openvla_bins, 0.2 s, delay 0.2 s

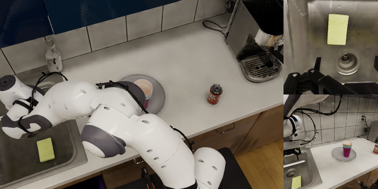R -458 140 1329, -2 53 85, -92 32 -22, 86. Camera 1427, 0 -53 -85

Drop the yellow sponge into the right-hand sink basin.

128 128 128 128 128 128 255
